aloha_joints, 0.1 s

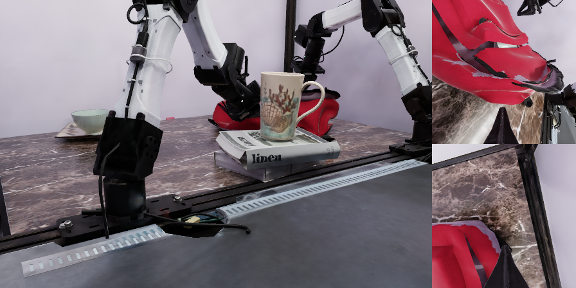R joints -2 126 113 -55 2 8, 517 -451 106, 36 -6 -93, -23 -97 -2, 0. L joints -55 118 71 16 16 -35, 286 -79 86, 25 -83 -50, -57 -55 61, 0. Camera -552 563 269, 83 -49 -25, -51 -86 -1
[-0.952, 2.068, 1.232, 0.284, 0.273, -0.612, 0.00, -0.033, 2.197, 1.975, -0.962, 0.038, 0.140, 0.00]

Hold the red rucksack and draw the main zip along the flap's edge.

[-0.952, 2.068, 1.232, 0.284, 0.273, -0.612, 0.00, 0.003, 2.239, 1.875, -0.827, 0.066, 0.172, 0.00]
